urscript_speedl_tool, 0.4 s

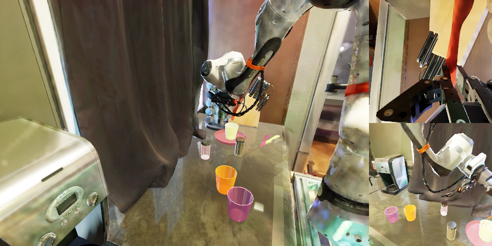R 312 244 983, 65 48 58, -68 4 73, 16. Camera 502, 0 38 92, 100 1 0

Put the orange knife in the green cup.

speedl(in_tool([0.004, -0.001, 0.000, 0.00, -0.01, 0.00]), a=5)
rq_move(255)
